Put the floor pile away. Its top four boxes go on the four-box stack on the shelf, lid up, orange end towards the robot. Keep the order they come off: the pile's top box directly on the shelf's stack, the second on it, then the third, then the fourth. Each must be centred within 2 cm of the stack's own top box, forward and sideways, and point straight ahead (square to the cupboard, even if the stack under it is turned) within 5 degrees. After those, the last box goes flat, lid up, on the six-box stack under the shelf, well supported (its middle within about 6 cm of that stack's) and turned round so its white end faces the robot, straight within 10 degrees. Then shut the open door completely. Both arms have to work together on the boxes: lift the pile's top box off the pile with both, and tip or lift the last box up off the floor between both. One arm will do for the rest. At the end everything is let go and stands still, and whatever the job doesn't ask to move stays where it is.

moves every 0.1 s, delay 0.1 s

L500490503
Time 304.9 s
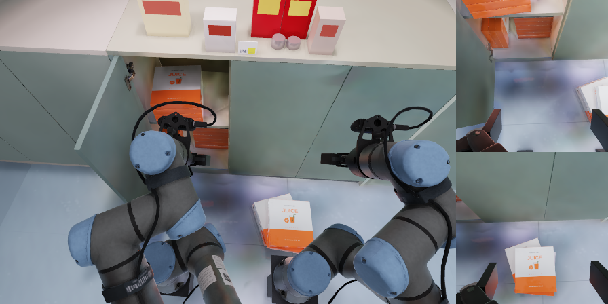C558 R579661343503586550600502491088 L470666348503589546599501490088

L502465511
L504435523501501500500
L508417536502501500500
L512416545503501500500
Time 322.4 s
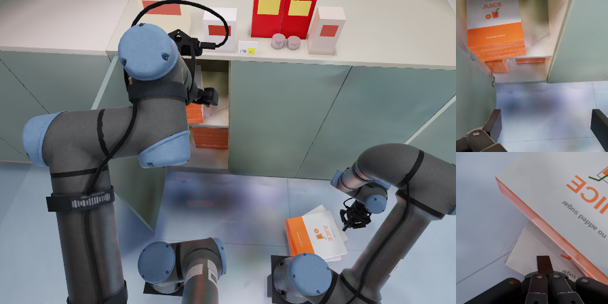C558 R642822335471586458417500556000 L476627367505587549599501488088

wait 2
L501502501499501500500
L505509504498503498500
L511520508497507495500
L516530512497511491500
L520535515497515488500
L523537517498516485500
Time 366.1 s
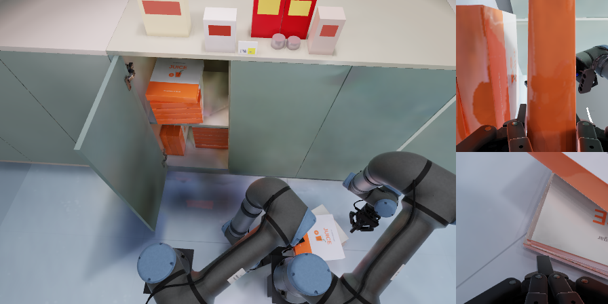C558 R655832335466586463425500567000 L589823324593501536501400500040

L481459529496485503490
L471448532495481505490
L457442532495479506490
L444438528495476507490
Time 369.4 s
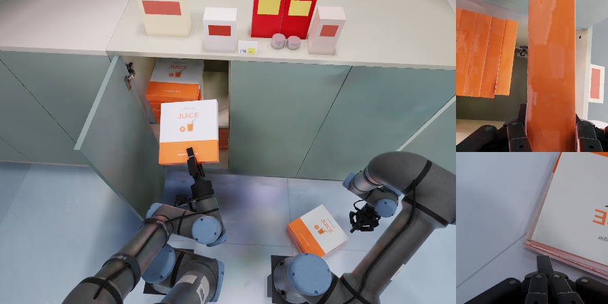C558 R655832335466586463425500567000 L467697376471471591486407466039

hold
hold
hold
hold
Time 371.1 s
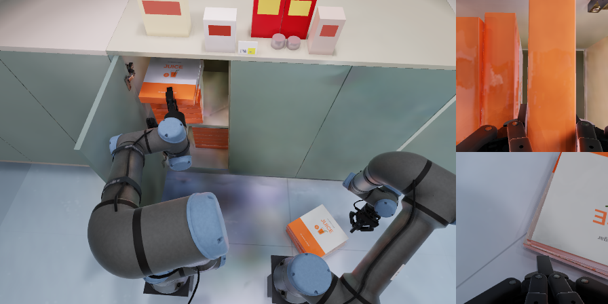C558 R655832335466586463425500567000 L445688436480497598499400496039

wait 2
R502500501 L500504499
R504500501 L501509499
R503506501 L501511499
R500512499 L500509500
R499511499 L500505500
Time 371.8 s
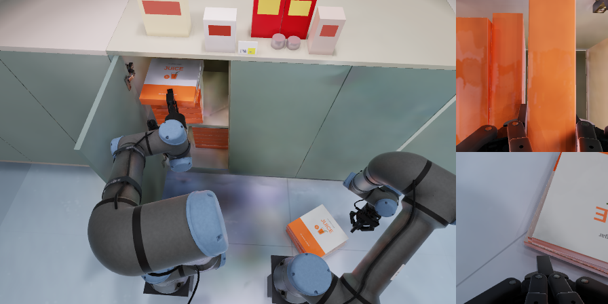C558 R656833336466586463425500566000 L445690436480497598499400496039

R498510499 L500503500500500499517
R498512499 L501501500500500499517
R497516499 L500501500500500499517
R498516499 L501501500499501500511
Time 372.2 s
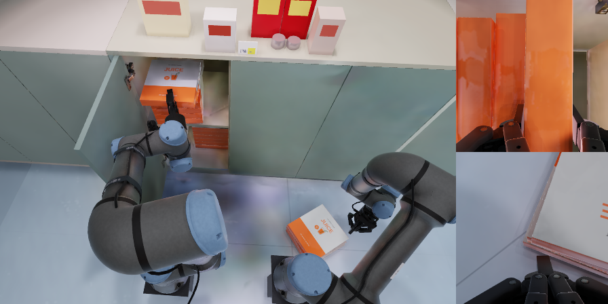C558 R655837335466586462425500567000 L445691436480496598498400496050

R498514499
R495508495 L499501494
R491503492 L497500489
R488500488 L496500485
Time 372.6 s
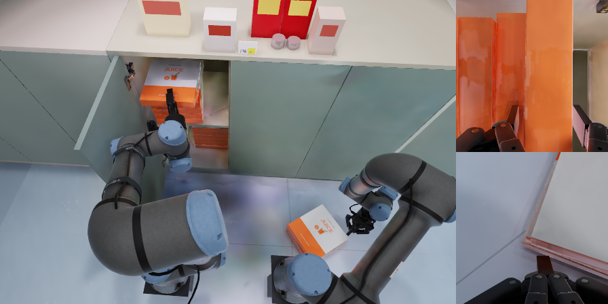C558 R654842334466586462425500567000 L445691435480497598498400497056

R489499490 L496500486
R491499491 L497500488
R491499492 L497500487
R491499491 L497501486
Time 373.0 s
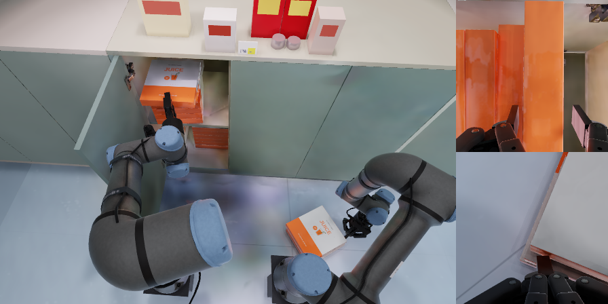C558 R649842330466586462425500567000 L443690430480497598498400497056

R489499490 L496500485
R490499490 L497500485
R491499492 L498500488
R493498494 L498501490
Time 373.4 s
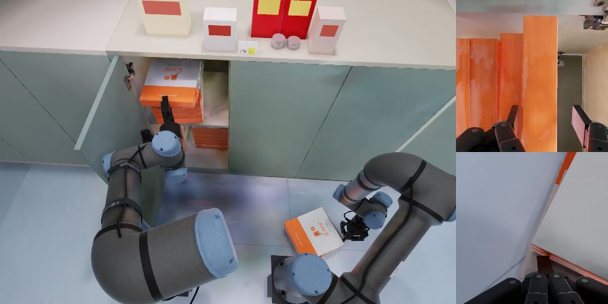C558 R645842326466586462425500567000 L442690425480497598498400497056

R495498496 L498501493
R493499494 L498496495
R490499492 L498491498
R487499490 L497486499
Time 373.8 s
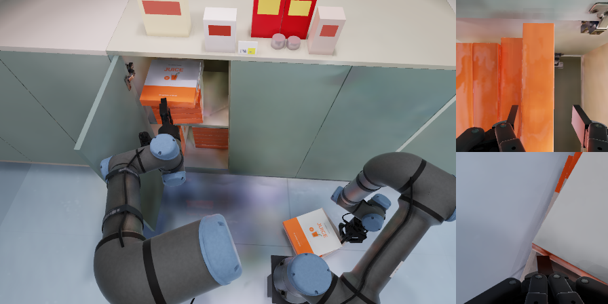C558 R643842324466586462425500567000 L441689423480497598498400497056

R488499491 L497485499
R490499492 L498487499
R490499493 L499493505
R490499492 L500497510
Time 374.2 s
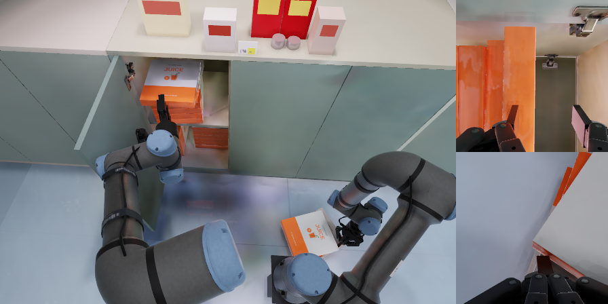C558 R638842320466586462425500567000 L440684423480497598498400497056

R496499501 L501500514
R503499509 L501500515
R507499514 L501500513
R509499512 L501500513
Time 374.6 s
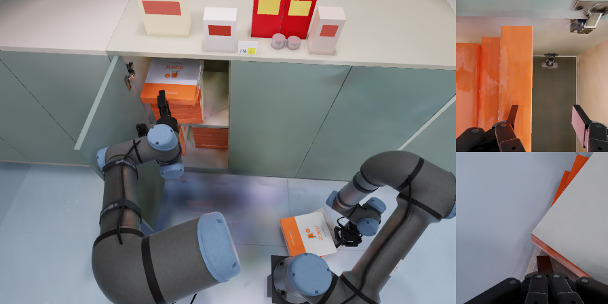C558 R637842320466586462425500567000 L440684427480497598498400497056

R512498510 L501500513
R514498510 L501500516
R515499509500501499500 L501500515
R515499510 L501500515
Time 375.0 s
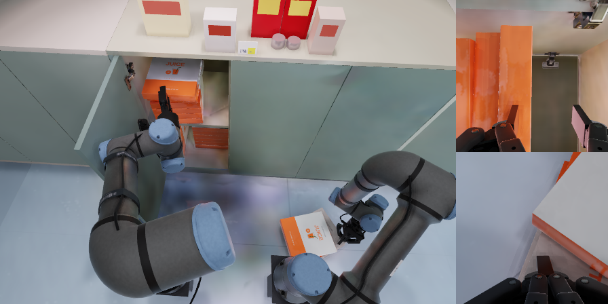C558 R641842324466586462425500567000 L441683433480497598498400497056

R514499508500502500500 L501500514
R513499507 L501500511
R512500507 L501501507
R509500506 L500501503
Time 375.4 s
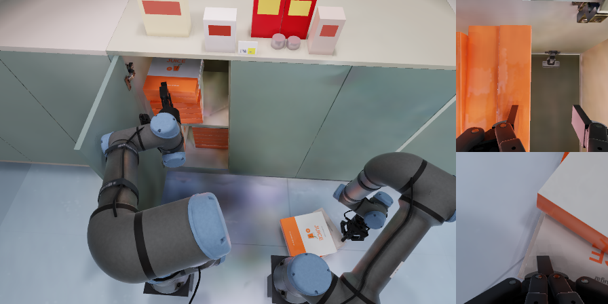C558 R646841327466586463426500568000 L441683437480497598498400497056

R508500504500501500500
R508500504
R509500504
R506500503
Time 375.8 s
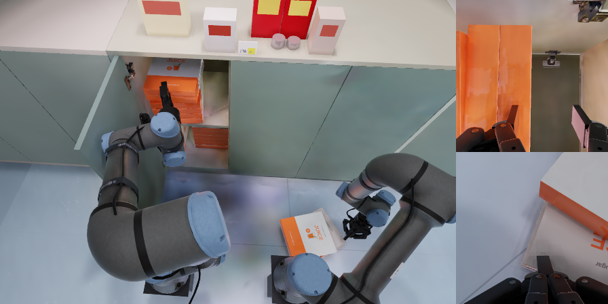C558 R649841329465586463427500568000 L441683438480497598498400497056

R506500503 L500499498500500500514
R506500503500501500500 L500497497500500500514
R507500503 L500496495500500500513
R505500502 L500497495
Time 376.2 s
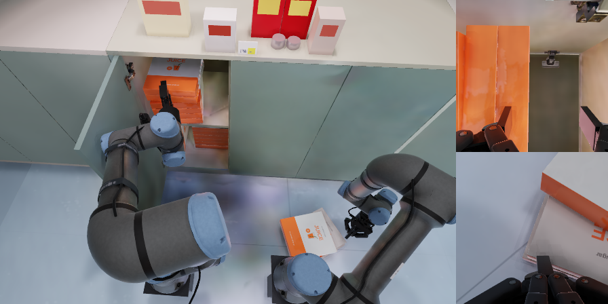C558 R651841330465586463427500569000 L441683437480497598498400497069

R504500502 L500497496
R504500502 L500498496
R504500502 L500498497
R504500502 L500498496
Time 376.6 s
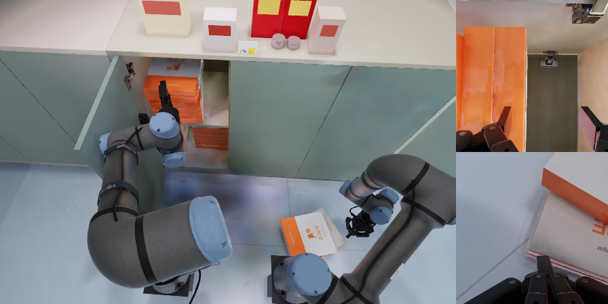C558 R653841331465586464428500569000 L441682436480497598498400497070

R504500501500501500500 L500498497
R504500501 L500498497
R503500501 L500499498
R502500501 L500498498
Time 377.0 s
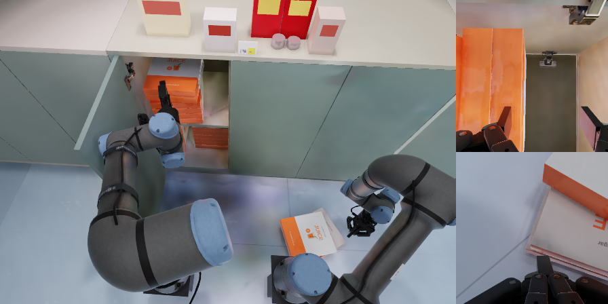C558 R654841332465586464428500569000 L441681435480497598498400497070

R503501501 L500499497
R503501501 L500498497
R503500501 L500499497
R502500501 L500499498
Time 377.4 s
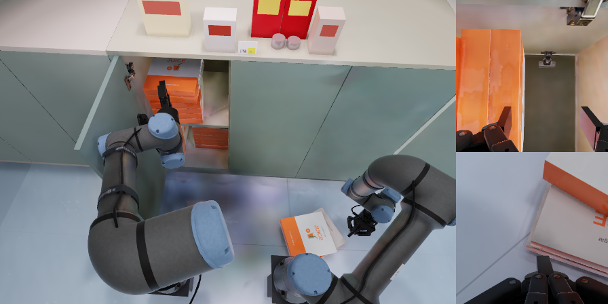C558 R655841332465586464428500569000 L441680434480497598498400497070

R503500501 L500499498
R503500501 L500499497
R503500501 L501498497
R503500500 L501499498
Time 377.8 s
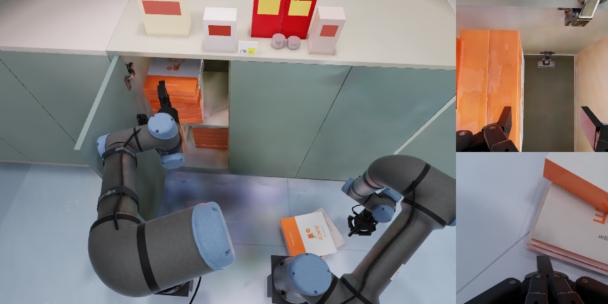C558 R656841333465586464428500569000 L441680434480497598498400497070

R502500500
hold
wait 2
L516524501497503499500
L557582499490511497500
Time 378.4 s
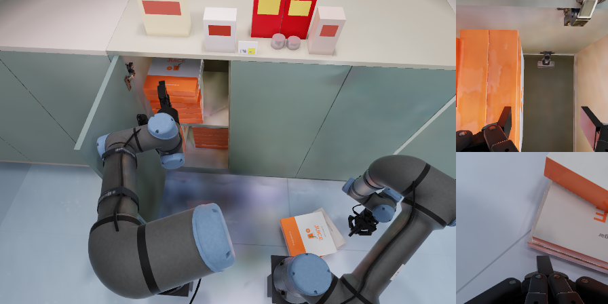C558 R656841333465586464428500569000 L441680433481497598498400497070

L608649483480521496500
L584615482484517497500
L591620457483518498500
L589615437483519498500
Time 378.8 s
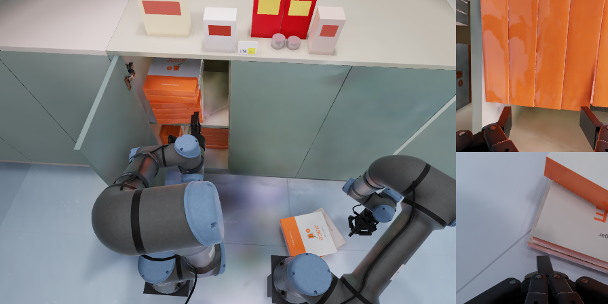C558 R656841333465586464428500570000 L470720427501516599496401516070

L577600443485516499500
L539551462491509500500
L513517486497503500500
L510514488497502500500
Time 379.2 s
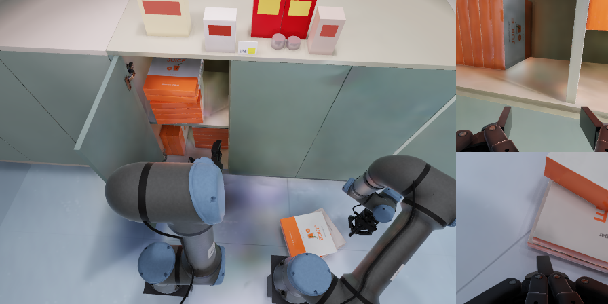C558 R656841333465586464428500570000 L493750409517532593500405532070

hold
hold
hold
hold
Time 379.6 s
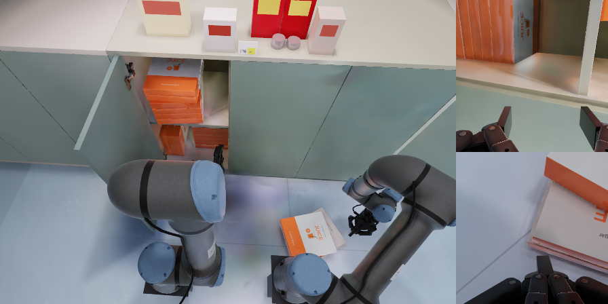C558 R656841333465586464428500570000 L494752407518533593500406534070

L504503500500501500500
L514512499500504500500
L529527495500507500500
L543541490500510500500
L555553482500513500500
L562562472500515500500
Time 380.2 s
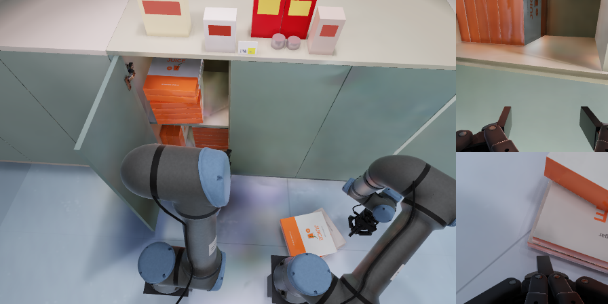C558 R656841333465586464428500570000 L505762405527533591503406533070

L567569459500517500500
L566572447500517500500
L560571437500518500500
L552568431500517500500
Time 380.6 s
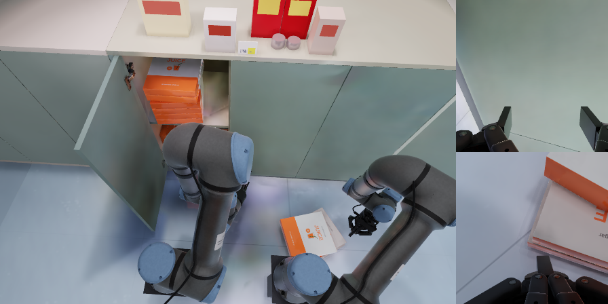C558 R656841333465586464428500570000 L529787388545532583510405531070

L542562427500516501500
L532554428500514501500
L522544436500512500500
L514533450500510500500
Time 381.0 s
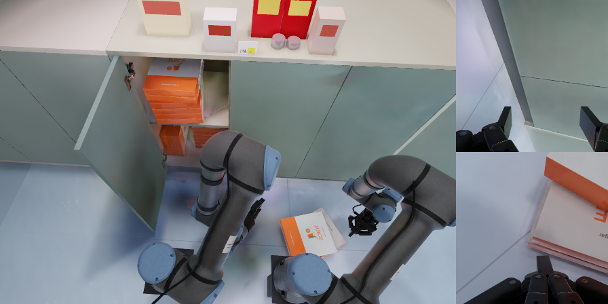C558 R656841333465586464428500570000 L543808362561532573516405528070

L507520469500506500500
L502509486
L500503496
hold
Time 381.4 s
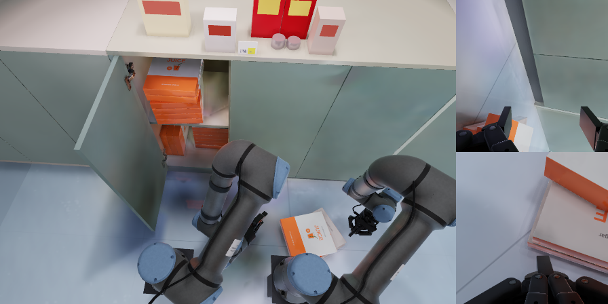C558 R656841333465586464428500570000 L545815351566532568518405527070

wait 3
L508505497501502499500
L529519488505508497500
L553537471510515493500
L566551450513521491500
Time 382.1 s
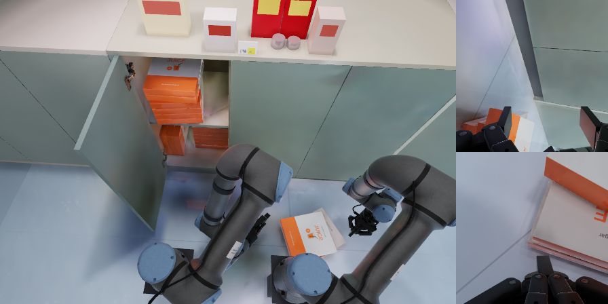C558 R656841333465586464428500570000 L552819349571527565516404522070

L561554434513522489500
L546548431511520490500
L527533448508514493500
L511516475504506497500
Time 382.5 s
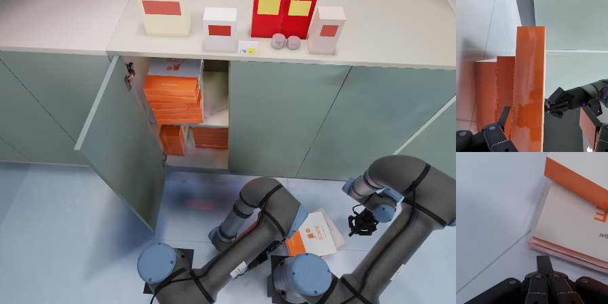C558 R656841333465586464428500570000 L571837326588508547506400504070

L502504494
hold
hold
hold
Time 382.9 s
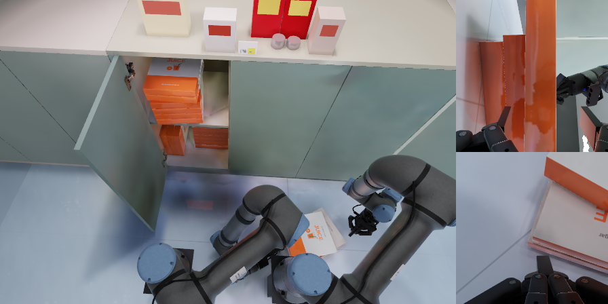C558 R656841333465586464428500570000 L573840322589505545505400502070

L505500503
L510500505
L510500506
L511499506
L512499507
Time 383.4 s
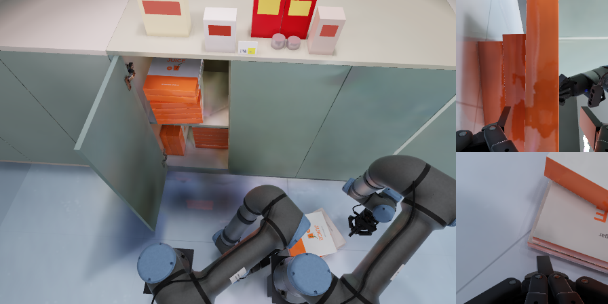C558 R656841333465586464428500570000 L575840323589505545505400502070

L516498509
L515498509
L514498508
L513499507
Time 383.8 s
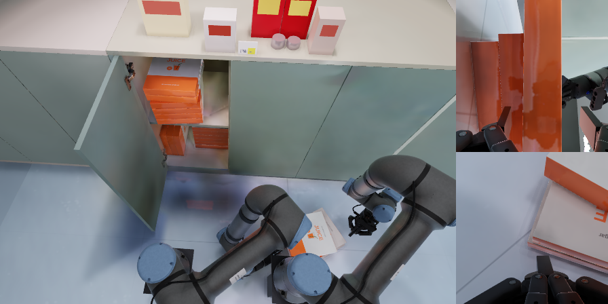C558 R656841333465586464428500570000 L580840326589506545505400502070

L513499507
L514499507
L513498507
L512498506
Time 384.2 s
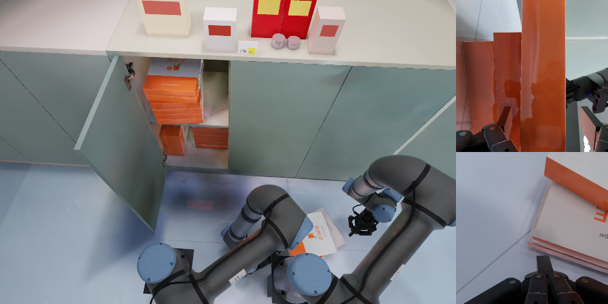C558 R656841333465586464428500570000 L584840328589506545505400502070

L510498506
L507499504
L504499503500500500460
L502498501500500500460
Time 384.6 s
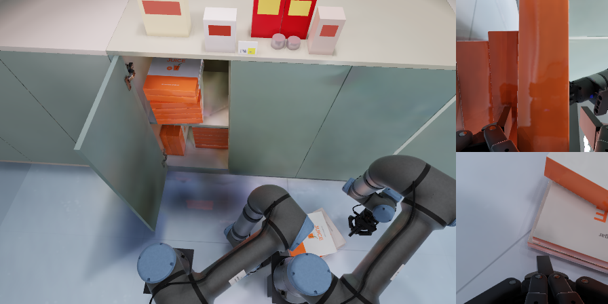C558 R656841333465586464428500570000 L587840329589506545505400502069

L501498501500500500460
L501498501500500499460
L501498501500500499460
L501498501500500500460
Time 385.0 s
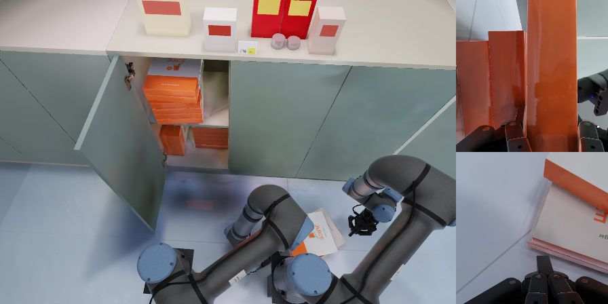C558 R656841333465586464428500570000 L588840329589505545505400502042

L500500500500500500460
hold
hold
hold
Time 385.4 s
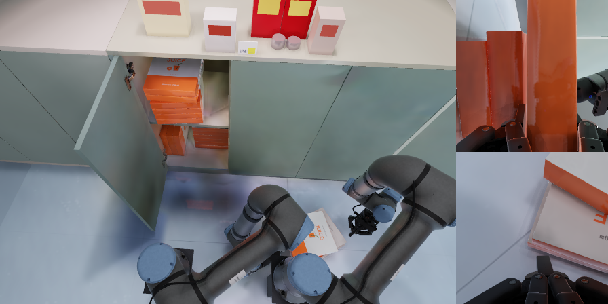C558 R656841333465586464428500570000 L588840329589505545505400502042

hold
L500494500500500499490
L500488500501500498490
L500483500502500497490
L500482500502500497490
